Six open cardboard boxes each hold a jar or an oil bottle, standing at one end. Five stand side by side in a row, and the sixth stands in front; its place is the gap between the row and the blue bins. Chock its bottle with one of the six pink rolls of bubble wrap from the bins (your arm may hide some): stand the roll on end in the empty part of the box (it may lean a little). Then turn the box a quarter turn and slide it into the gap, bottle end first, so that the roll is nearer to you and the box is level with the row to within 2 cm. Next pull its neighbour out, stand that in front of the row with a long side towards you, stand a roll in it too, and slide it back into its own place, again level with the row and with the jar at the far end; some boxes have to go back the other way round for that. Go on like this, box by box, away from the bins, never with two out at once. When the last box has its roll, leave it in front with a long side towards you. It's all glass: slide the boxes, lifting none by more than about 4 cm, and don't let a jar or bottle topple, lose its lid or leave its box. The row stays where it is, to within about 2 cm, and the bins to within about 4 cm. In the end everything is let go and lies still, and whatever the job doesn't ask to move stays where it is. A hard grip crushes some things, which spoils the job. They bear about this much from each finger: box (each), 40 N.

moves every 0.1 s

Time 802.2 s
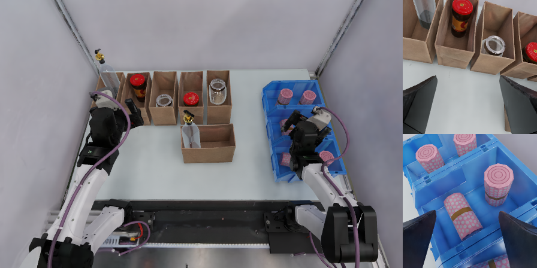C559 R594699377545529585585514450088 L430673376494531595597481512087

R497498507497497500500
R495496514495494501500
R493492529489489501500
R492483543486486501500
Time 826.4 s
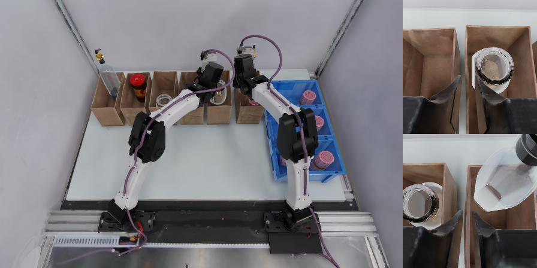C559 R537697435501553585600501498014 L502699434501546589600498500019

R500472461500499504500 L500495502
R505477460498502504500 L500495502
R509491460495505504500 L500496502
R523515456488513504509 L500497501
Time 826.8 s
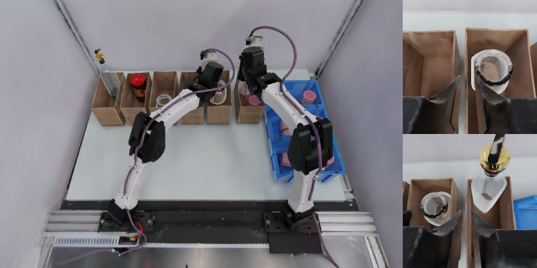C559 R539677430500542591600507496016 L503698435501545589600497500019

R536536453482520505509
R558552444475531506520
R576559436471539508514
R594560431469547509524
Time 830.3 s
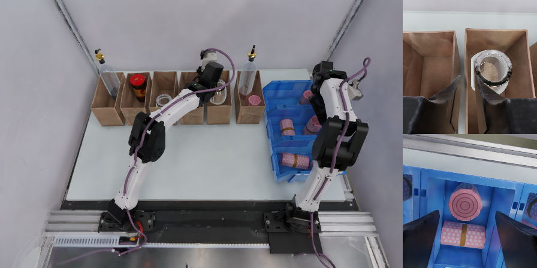C559 R617702388557582506513498401079 L503698435501545589600497500019

R501501506503500499500 L501502499499500500495
R502506510505500499500 L501505497499500501495
R503517511505500499500 L501516497497500502500
R503526510504499499500 L500526498496500503500
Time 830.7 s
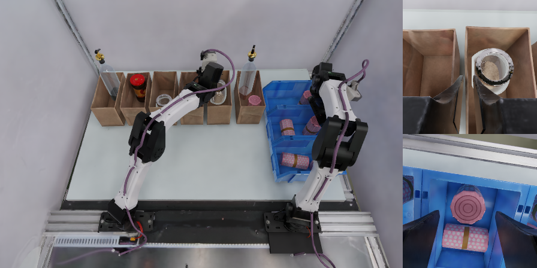C559 R617705389558581507513499401079 L502699434501546589600498500014

R503529507 L501531498495500503500
R503529505502499500500 L501537499494500504500
R503521504 L502534500495500503500
R502514503501500500500 L502529500496500503500
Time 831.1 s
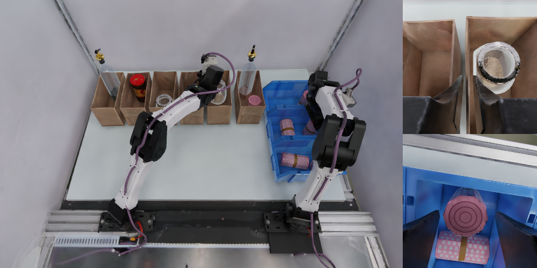C559 R617713388558581507515499401079 L502704434500549587600500500014

R502508503 L501520499497500502500
R501505502 L501515500
R501505501500501500474 L501515500498500501495
R501505500500501501474 L501515500498500501495
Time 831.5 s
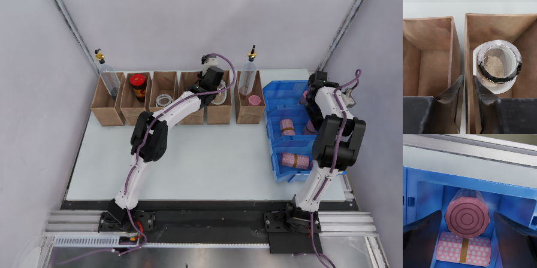C559 R617714389558581508515499401065 L502705434500549587600501500011

R501505500499501501481 L501514500
R501505500 L500511500
R500504500 L500510499
R500504500 L500510499
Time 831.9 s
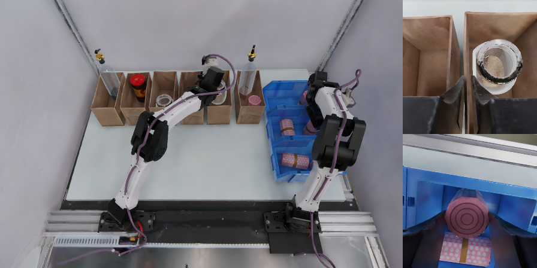C559 R617714389558581508515499401057 L503706434500549587600500500008

R500504501500500501488 L500509499
R500504501500500501488 L499509498
R500504500499500501488 L499506497498500502492
R500504500 L498502496498500502492
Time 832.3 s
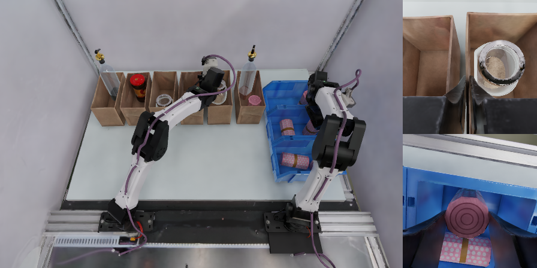C559 R617714389558581508515499401056 L502707435499548587600500501003

R500502499 L499494490499500501500
R499501498 L500488482499500500500
R499489496497500501490 L501485467500500500500
R498478493496500501490 L501481452500499500500
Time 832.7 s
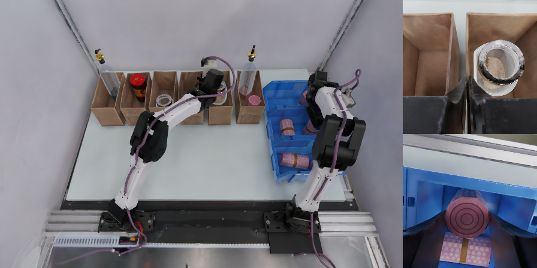C559 R617714389557581507515498401056 L503707432499547588600499502003

R497456491496500501490 L501482434
R497434489497499501490 L501482425
R493420488499496500490 L501483421499500501498
R487417485499492500490 L501484419499500501498
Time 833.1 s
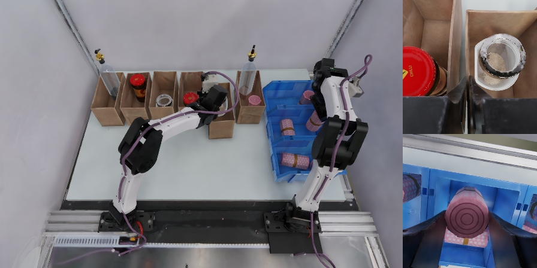C559 R617697390557582509516499401056 L502707411497548588600499504003

R469427475498483500490 L501485418499501501498
R453432470500474500490 L501485417
R428440460502463500490 L506485421499507501498
R412442454505456500490 L511485426499512501498
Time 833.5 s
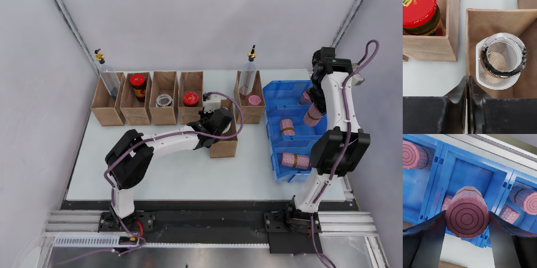C559 R603681384553582522538500407056 L504707388499548588600500501003

R405452445504452500490 L520483439499523501498
R405460445503451500490 L529482449500531500498
R406468446501451499490 L538482465500543501498
R407472446500451498490 L547482475501553501498
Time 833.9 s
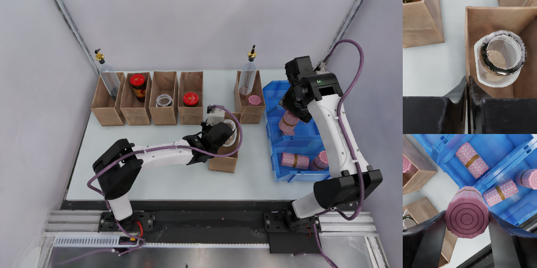C559 R572668369534580549578505438056 L509707375517550585598501480003

R408471447501451498490 L550482482501560502498
R410469446503451499490 L549483484501564501498
R414464449505453501490 L543481483501565501498
R417459451507455503490 L538480479502565501498
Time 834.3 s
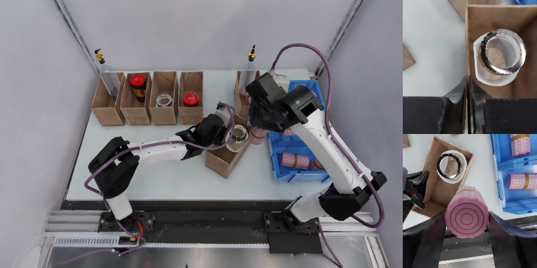C559 R541662354506580560599504486056 L518707375553553566578500437003

R431464459506462503490 L532477476503565500498
R442473467504468501490 L528475473503565499498
R463486479502479499490 L520475473503563497498
R476490485501486499490 L512475473503559496498
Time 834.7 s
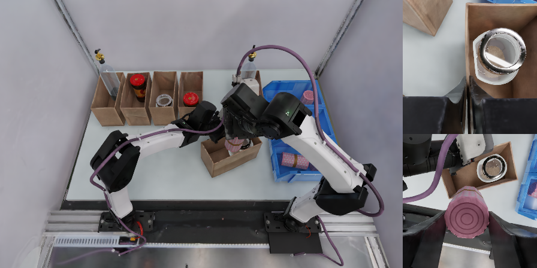C559 R522656345486579560598505517056 L523707373577556530537499407003

R491490490502492501490 L507478476503552495498
R497488493502495502490 L505482478503545494498
R500488495503497503490 L504487482503534494498
R500488495503497503490 L503493485503526495498
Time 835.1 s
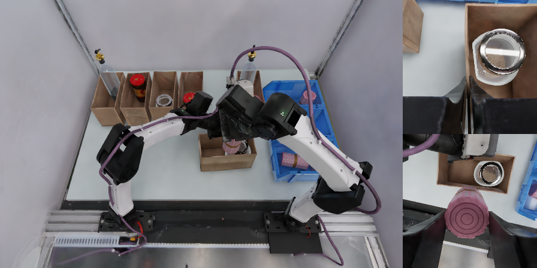C559 R521657344485579559598503520056 L523707371584554503504499400003

R500488495503497503490 L502496488502518496498
R500487495503497503490 L501500492502513497498
R501488496503498503490 L500500492501509498525
R502489497502499503490 L500500493501508499525
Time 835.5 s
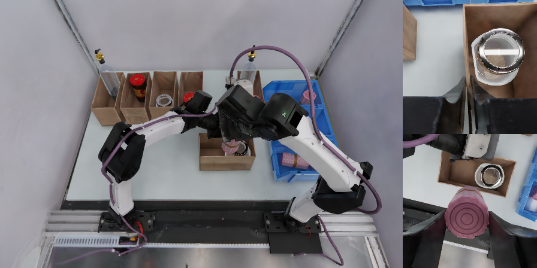C559 R520655343483578560597504522056 L523709370585553496496499400015

R503493498 L500500493500506499521
R502495498 L500490494501505498500
R501498499 L500489494501504498500
L500489495501504498500
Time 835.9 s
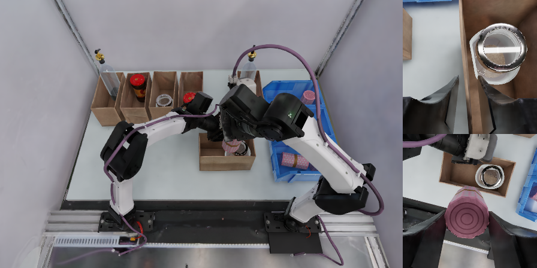C559 R521653343482577561597506522056 L523710370585553495494499400027

L500489495501504498500
L500489496500503498500
L500490497
L500490498
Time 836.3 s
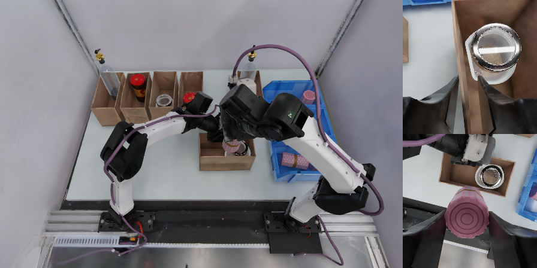C559 R521654343482577561597506522056 L523710368585552491491499400027

L500490500
L500490502
L501491503
L502491504503499499500
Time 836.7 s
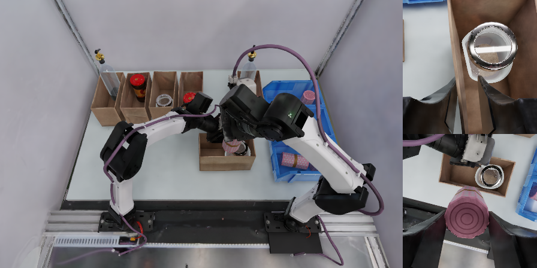C559 R521654343482577561597506522056 L523710367584553490490497401027

L502491505503499498500
L502491505503499498500
L502492505503499498500
L502494505503499499500
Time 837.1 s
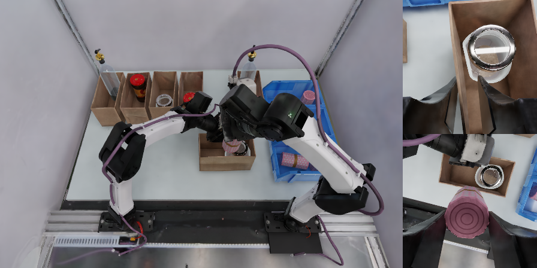C559 R521654343482577561597506522056 L523708367585552491490498400027

L502498504
L502501504
L501502503
L501502503
L501502503
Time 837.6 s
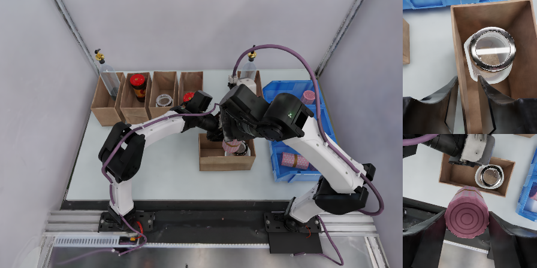C559 R521654343482577561597506522056 L523707368585552491490499400027

L501502502
L501502502
L501502501
L500502500
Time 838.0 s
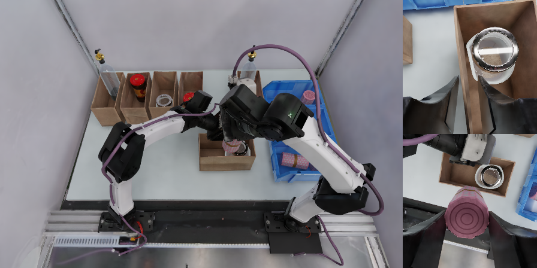C559 R521654343482577561597506522056 L523707369585552493491500400027

L500502500
L500502500
L500502499
L500502499
L500502500
L500502500
L500494500501500499500
L500486500502500498500
L500469501505500495500
L501452503509500493500
L500439502511501491500
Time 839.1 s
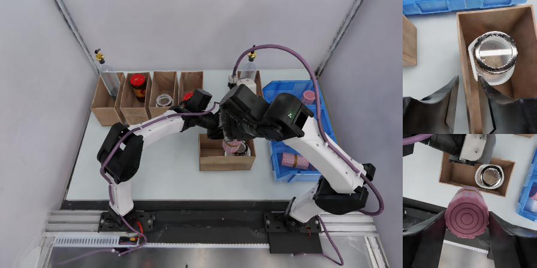C559 R521654343482577561597506522056 L524702369587550495491504400027

L499432501512501490500
L488445496509501492500
L477463493504501496500
R499500501501499500490 L456484491499501499500
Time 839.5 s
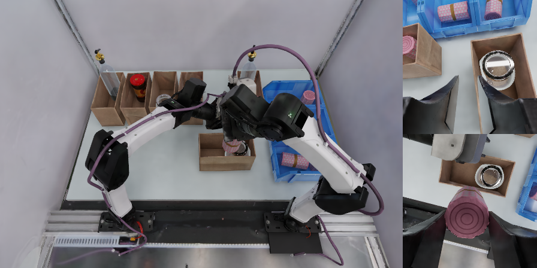C559 R521654343482577561597506522056 L522684371591541501494517402027

R498499501 L439499489496501502500
R491503508502498501490 L421518486493500504500
R484507515502498502490 L411529484490500505500
R472519531502496501490 L418536484490500504500
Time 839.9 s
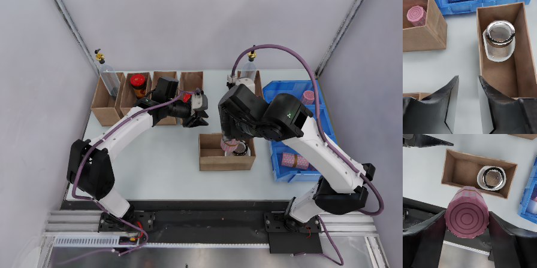C559 R519654343480577561597507523056 L498685373590543507501514401027

R463531544502496499490 L429538484490501503500
R457548555502496498490 L451534483492502502500
R455558560503496498490 L467526482493503501500
R463565550503497500490 L483515482495504499500
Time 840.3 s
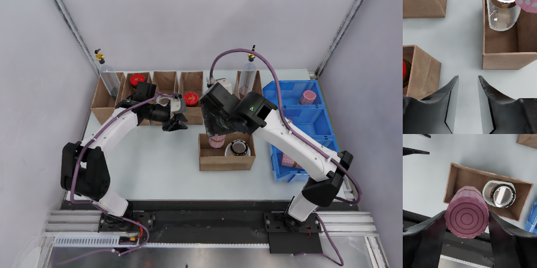C559 R508670356483579559597502526056 L482693375588547509505510401027

R470566542504498502490 L493509483495504498500
R482565528505498504490 L497507483495504498500
R489564520505499504490 L499506483495504498500
R494559515504500504490 L499506483495504498500
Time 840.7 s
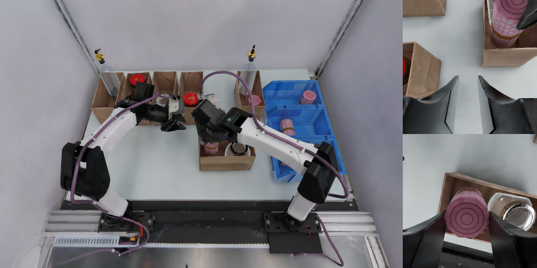C559 R504696361485581556596498527056 L481693375588547509505511401027

R497549512504500504490 L499506483495504498500
R498535511505500504490 L499506483494503498500
R501530509504500503490 L499506485495503498500
R503522508503500502490 L499503490497502499500
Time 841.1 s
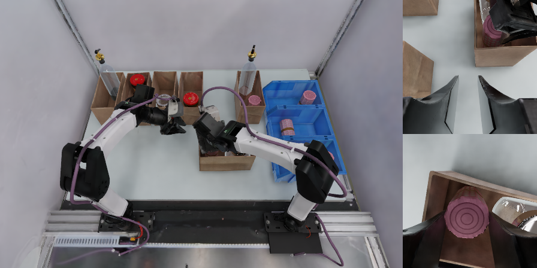C559 R505709360485581556596499528056 L481695371588547505502507400027

R504517507502500501490 L500500495
R504509507
R505506506501501500490
R506504505500501499514
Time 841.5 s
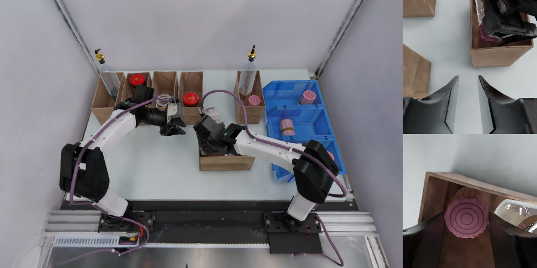C559 R504711361484581557596500528057 L481695370589546504501506400027

R507504504500501499508
R508500503500501498507
R509497502499501498500
R511485501498501497500
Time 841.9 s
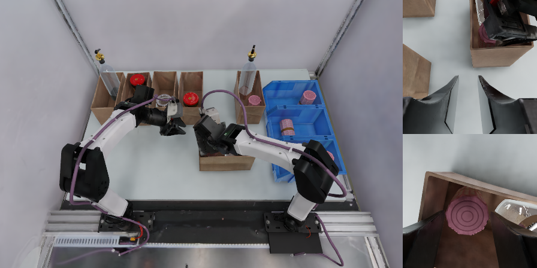C559 R505711360484581557596499528065 L481695370589546504501506400027

R512472499498500496500
R520458497499500497506 L500500502
R529450494499499498506 L500500503500498500500
R549450488499498498506 L508495506
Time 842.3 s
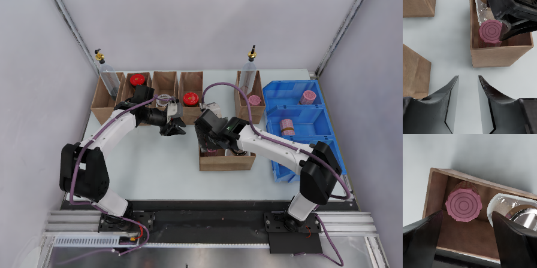C559 R508702360485582555596498528070 L481695370589546504501506400027

R563447485499497499500 L516491509501496500500
R577454481500497500500 L537483512502495499500
R587466476500496499500 L556476516504494499500
R585484475498496497500 L577478517506494499500
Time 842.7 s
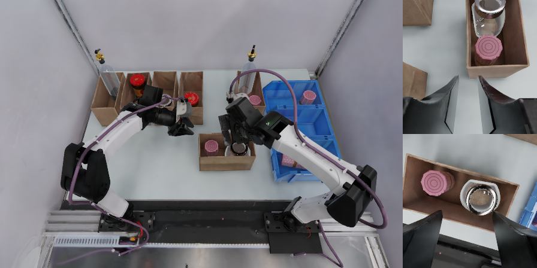C559 R529685357482579559596502527071 L491692368589546503501505400027

R577495476496496495500 L590482521506494498500
R555501483496497495500 L586501521504494498500
R539505488496497496500 L577516519502493499500
R522508491496498497500 L554520516501493500500
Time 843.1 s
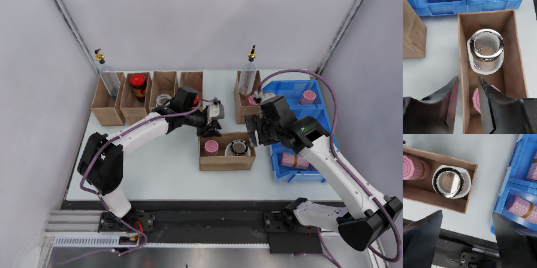C559 R546681353484579559597501526071 L516696366588547499497504400027

R512509494497498498500 L540515515502494501500
R507508495497499498500 L525501517504494499500
R506508496498499498500 L517492519505495498500
R506507496 L511492517504495498500
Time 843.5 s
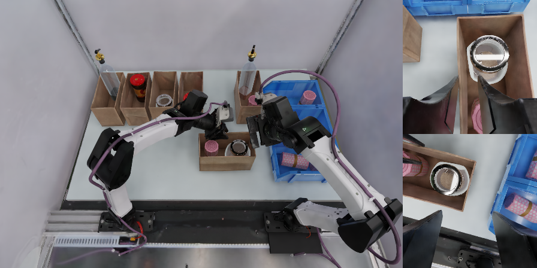C559 R547682353483580558596501527071 L521699367588548500499503400027

R506507497 L510493515504496498500
R505505497 L510494514504496498500
R503502498 L509494515504496498500
L509494513504497498500
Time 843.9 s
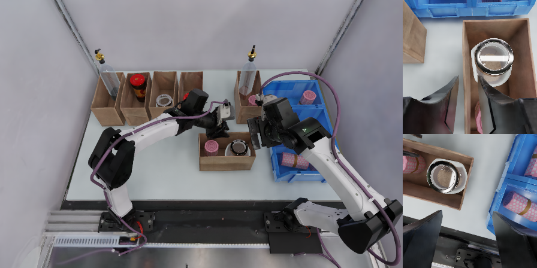C559 R548683352484580557596500527071 L523699369588547503501504400027

L506495509503498499500
L503497504
hold
hold
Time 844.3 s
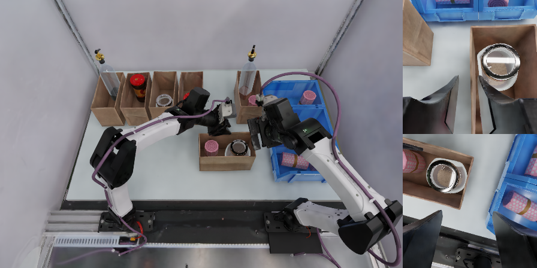C559 R548683352484580557596499527071 L524698371588546505502507400027

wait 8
R507502498499500500500 L499503497
R513504497498499500500 L499504495499500500500
R531509495496501500500 L499513495497500501500
R545512493495501500500 L499521495496500503500
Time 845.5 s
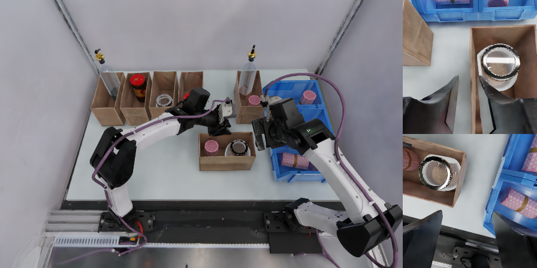C559 R554685351486582556597500524071 L524698371588546505502507400027

R564516492494504500500 L499532495494500504500
R575520492494505500500 L498543495492500506500
R583522492494506499506 L497537495493500505500
R585523493494506499506 L497526494495499504500
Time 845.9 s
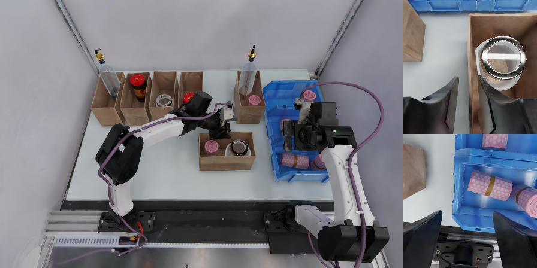C559 R582691349497586552600501505074 L524706371586550503502502400027

R585522495494506499506 L497513495497499502492
R585522497493507499500 L497507496498500501492
R576521498493506500500 L497506496499499501489
R568515501496506499500 L497506497499499501494
